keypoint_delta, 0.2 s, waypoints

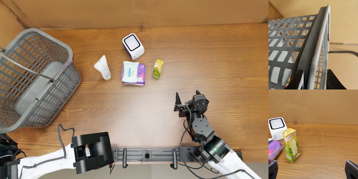R 202 701 221, -10 17 98, 99 0 10, 85. L -521 616 48, -59 26 77, -11 -96 24, 26. Camera 899, -4 94 33, 100 4 0

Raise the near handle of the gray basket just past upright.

R500500500495500499504500501 L500485503502503500499494502
